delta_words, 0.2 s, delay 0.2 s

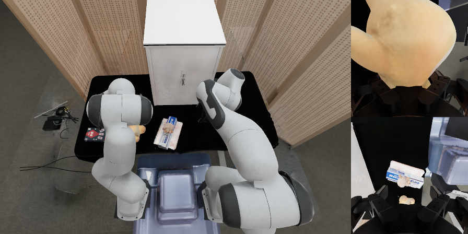R 146 817 504, -35 94 -1, 5 1 -100, 85. L -334 1078 510, -6 87 -50, -3 -50 -87, 85. Camera 1122, 2 86 51, 100 -2 0

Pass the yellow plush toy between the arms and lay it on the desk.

R right 2 up 1 away 1 tipnear 1 cw 1 close 1 L right 2 down 1 near 2 tipaway 0
